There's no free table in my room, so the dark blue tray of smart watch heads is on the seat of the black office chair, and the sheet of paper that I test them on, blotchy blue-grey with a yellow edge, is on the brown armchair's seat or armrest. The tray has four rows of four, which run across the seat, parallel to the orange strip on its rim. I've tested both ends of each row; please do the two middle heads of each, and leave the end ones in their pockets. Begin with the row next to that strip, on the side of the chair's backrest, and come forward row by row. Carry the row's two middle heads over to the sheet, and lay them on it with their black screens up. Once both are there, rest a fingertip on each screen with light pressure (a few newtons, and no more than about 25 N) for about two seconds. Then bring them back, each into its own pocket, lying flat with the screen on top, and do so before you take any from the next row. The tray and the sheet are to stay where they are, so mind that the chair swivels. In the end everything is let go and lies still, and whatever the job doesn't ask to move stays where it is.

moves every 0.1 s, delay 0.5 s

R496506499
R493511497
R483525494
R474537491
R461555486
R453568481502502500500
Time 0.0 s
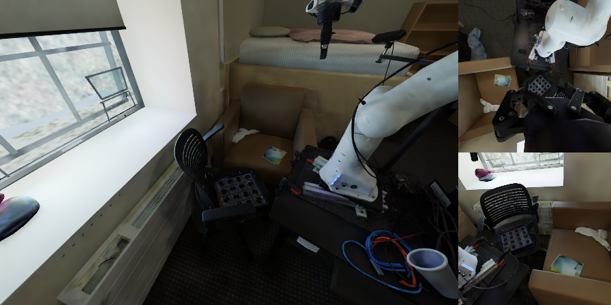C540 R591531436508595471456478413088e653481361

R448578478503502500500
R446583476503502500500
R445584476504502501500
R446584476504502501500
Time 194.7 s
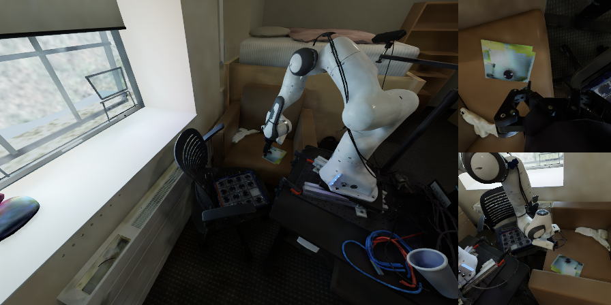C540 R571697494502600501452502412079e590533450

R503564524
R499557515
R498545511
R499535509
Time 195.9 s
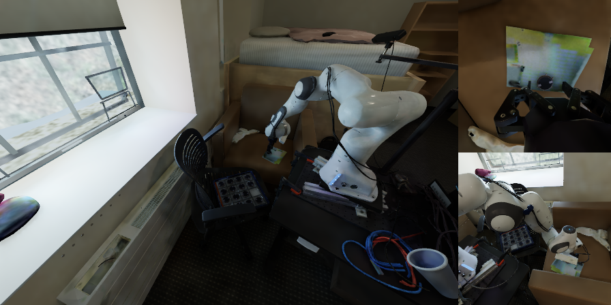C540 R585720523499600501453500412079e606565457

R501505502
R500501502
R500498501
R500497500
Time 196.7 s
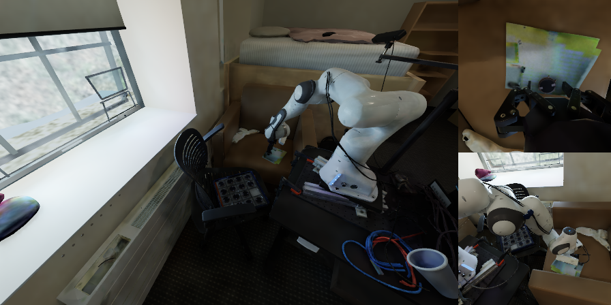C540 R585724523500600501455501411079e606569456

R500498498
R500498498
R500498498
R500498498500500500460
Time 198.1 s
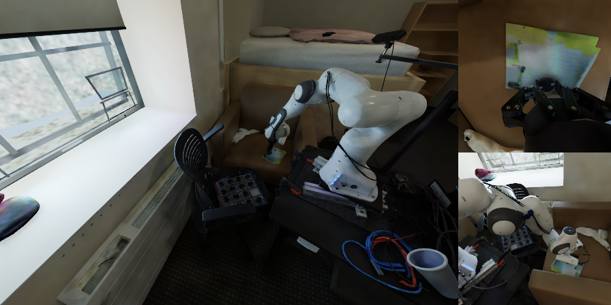C540 R585724523500600500454500411045e606568456

R495453488
R488445469
R481440452
R473449430500500499490
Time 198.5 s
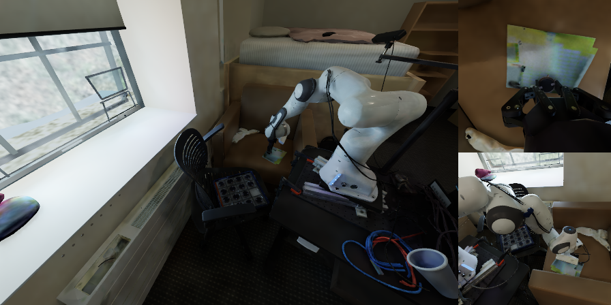C540 R585722523500600500454500411045e606567456

R469458416
R468472408500500496490
R470481408501500496490
R470488411502501496490
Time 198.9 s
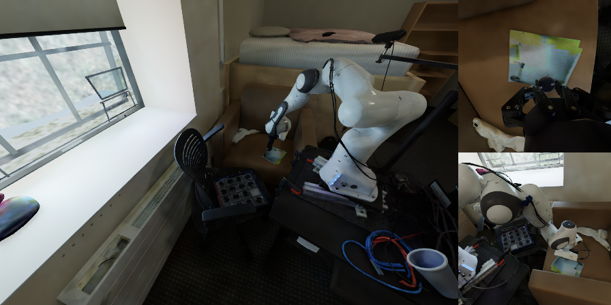C540 R582711520500600500454500411045e605554457

R470491416502501496490
R470492420502502496490
R469493423503502496490
R468493426503501497490
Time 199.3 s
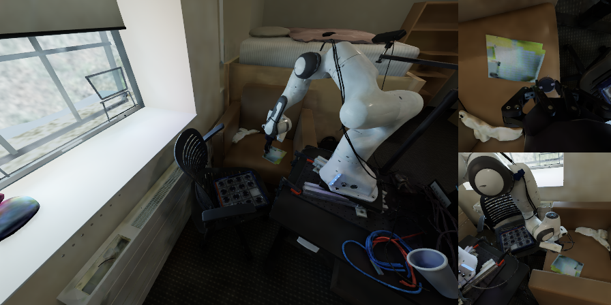C540 R573701500500600498454498411045e597538454

R467494427504501497490
R466496428504501497490
R465498430504502498490
R466501436504502499490
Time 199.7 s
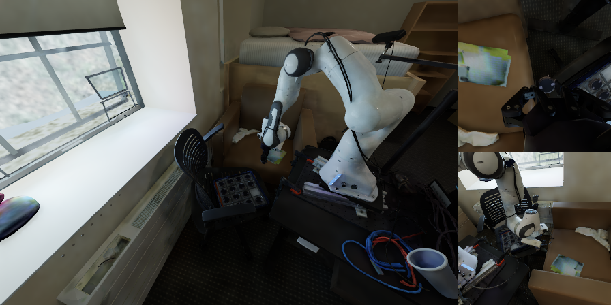C540 R561700466504600495455498411045e578531443

R467505442503502500490
R472510456503502500490
R476515467503502501490
R483521482503502501490
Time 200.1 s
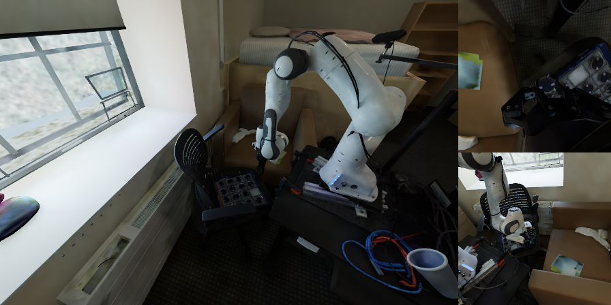C540 R551699439508600495455499411045e562529428

R487526492503502502490
R490530502503502502490
R490532509503502502490
R490531511503502502490
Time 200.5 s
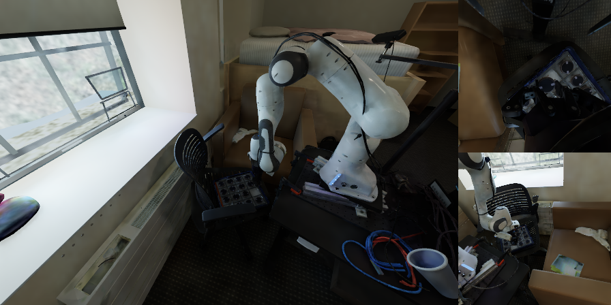C540 R543699417510599495455500411045e551530413

R489530512503502503490
R489527512503502503490
R490525512503502503490
R490523512503502503490
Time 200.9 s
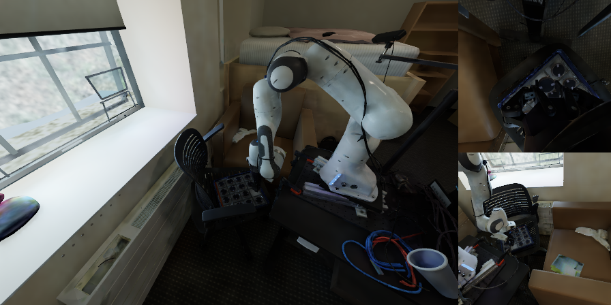C540 R542702411511599495455501411045e547532408

R490522512503502503490
R490519512503502502490
R490516512503502502490
R490514512503502502490
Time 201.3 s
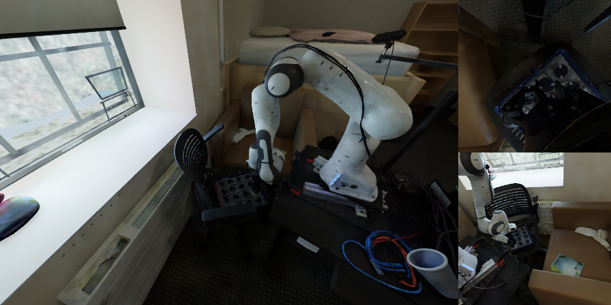C540 R542707411511599495455501411045e546537409

R490513511503501502490
R490512511503501502490
R491512511503501502490
R492511510503501502490
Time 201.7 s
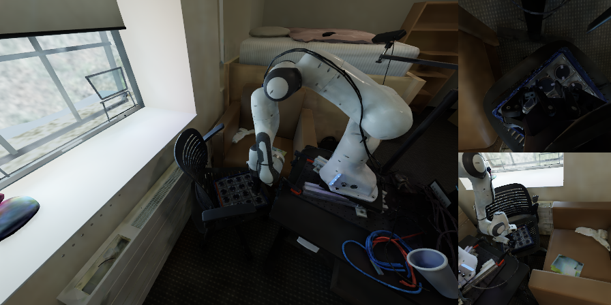C540 R542710411511599496455501411045e546540409

R495509507
R497506505
R499502503
R500499503
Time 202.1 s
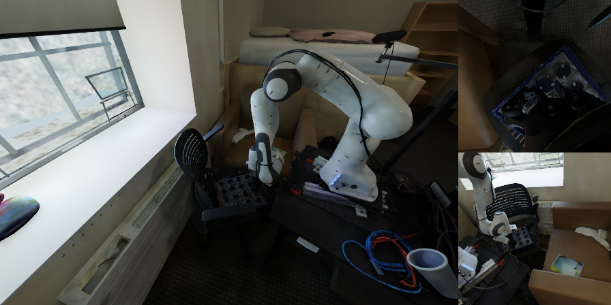C540 R541710411510599496454501411045e546541409

R501497502
R501497501
R501497500
R501497499
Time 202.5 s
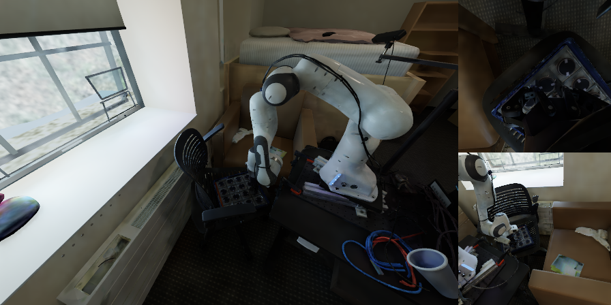C540 R540713413509600498452502412045e545544409

R501497499
R501497499
R501497499
R501497499
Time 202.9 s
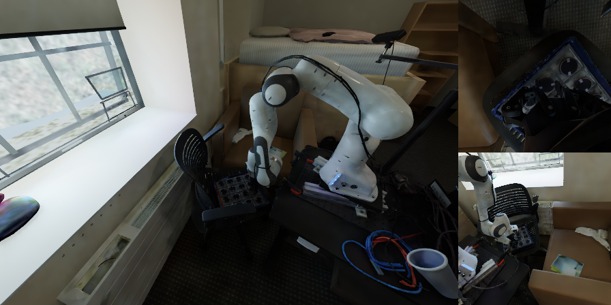C540 R540714414509600499453503412045e545545408

R501497499499500500534
R501496499499500500534
R501494499499500500534
R501491499499500500525
R500485499499500500515
R499480499499500500506
R495467500
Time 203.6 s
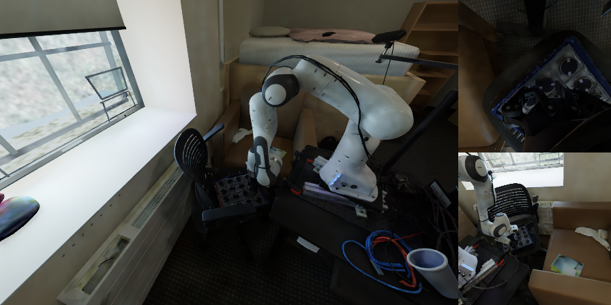C540 R540714414509600499454503411050e545544408

R491457500
R481441501
R473430501
R463422502498500498506
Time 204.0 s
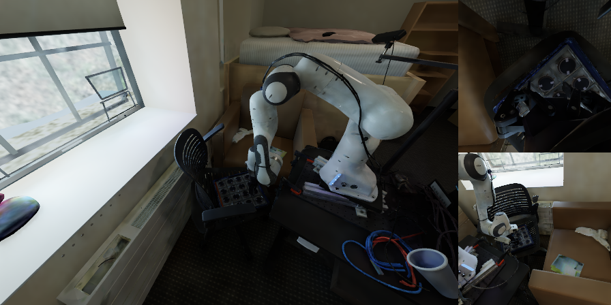C540 R539711414508600499454503411079e545542408

R457418502499500497506
R457423502499501497507
R459431502500501497500
R467445501500502498500
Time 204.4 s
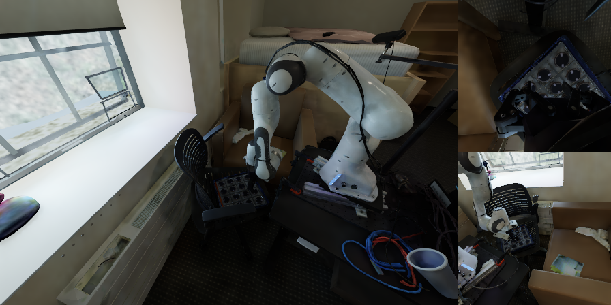C540 R535701415507600499454502411079e547531407

R472457501500503498500
R479471502500503498500
R484481503500503497500
R489491502500503497500
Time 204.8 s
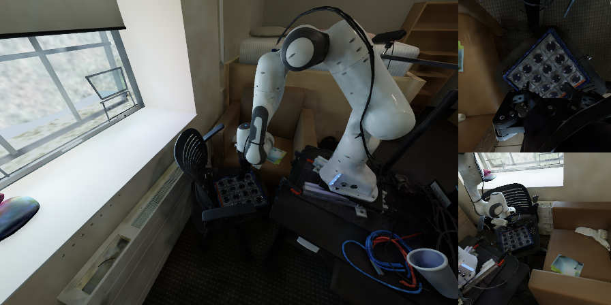C540 R521679417507600498455501410086e554512401

R493497502500503498500
R495500501500503498500
R496501501500503498500
R496501501500503498500
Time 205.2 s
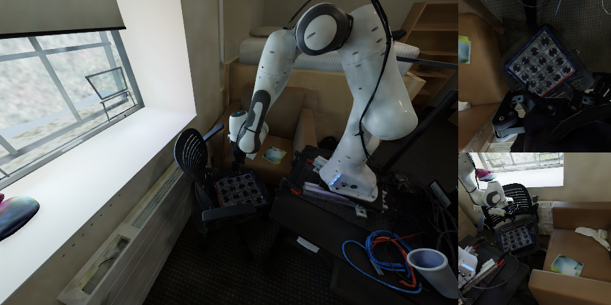C540 R513665417507600498456501410088e559502396

R496501501500503498500
R495501501
R496502501
R497503501
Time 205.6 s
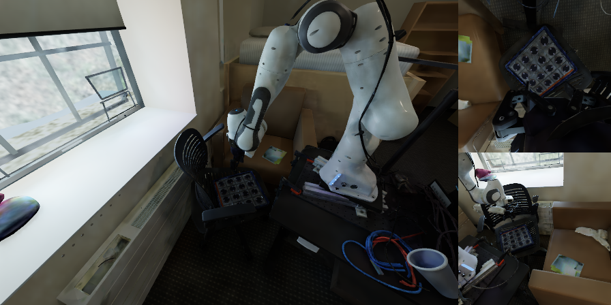C540 R512663417507600498456501410088e560501395

R499503501
R500504501
R500504501
R500503501
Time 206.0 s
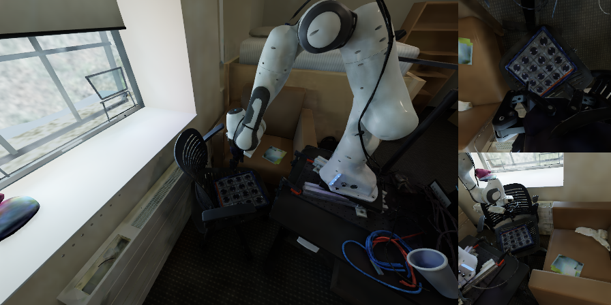C540 R511663417508600497453501411088e560501395

R500502501
hold
hold
hold
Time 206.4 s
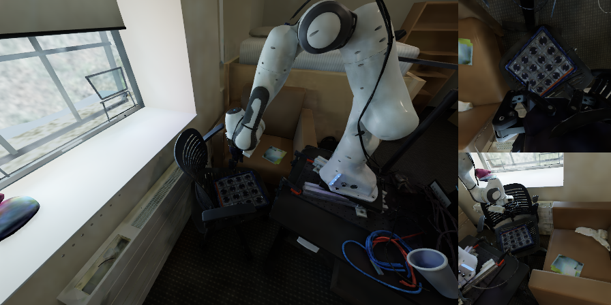C540 R511663417509600497453502412088e560501395

hold
hold
hold
hold
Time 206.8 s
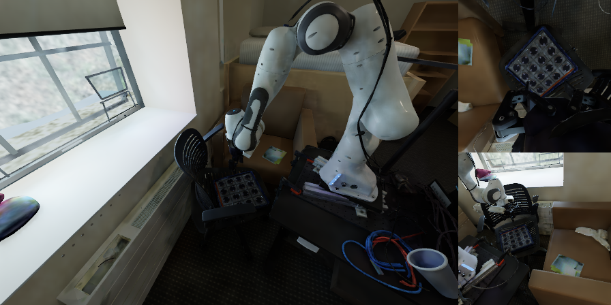C540 R511664417509600497453502412088e559502395

hold
hold
hold
hold
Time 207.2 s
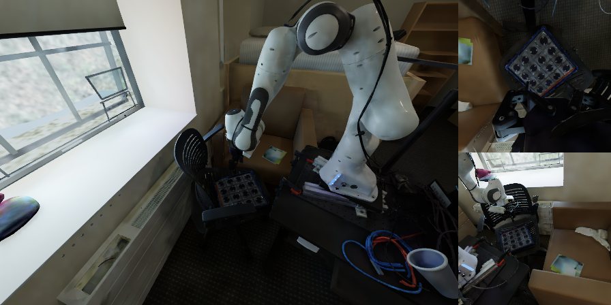C540 R511664417509600497453502412088e559502395

hold
hold
hold
hold
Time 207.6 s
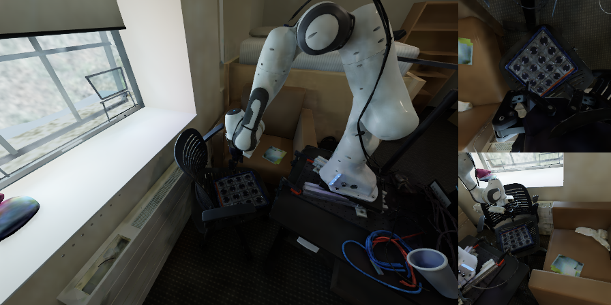C540 R511664417509600498453502412088e559502395

done
